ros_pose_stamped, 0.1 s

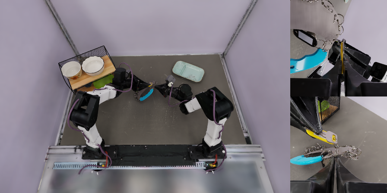R 375 -31 121, 54 84 3, 84 -55 5, 4. L 374 26 148, 40 -82 -41, 39 -25 88, 4. Camera -165 16 960, 49 3 -87, 0 -100 -3
right_pose: {position: {x: 0.3749, y: -0.0311, z: 0.1210}, orientation: {x: -0.606, y: -0.347, z: -0.637, w: 0.327}}
right_gripper: {position: 0.0035}
left_pose: {position: {x: 0.3740, y: 0.0260, z: 0.1477}, orientation: {x: 0.788, y: 0.287, z: 0.054, w: 0.542}}
left_gripper: {position: 0.0039}

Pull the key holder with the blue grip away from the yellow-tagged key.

right_pose: {position: {x: 0.3748, y: -0.0322, z: 0.1247}, orientation: {x: -0.604, y: -0.348, z: -0.639, w: 0.326}}
right_gripper: {position: 0.0000}
left_pose: {position: {x: 0.3721, y: 0.0251, z: 0.1447}, orientation: {x: 0.791, y: 0.293, z: 0.053, w: 0.535}}
left_gripper: {position: 0.0001}
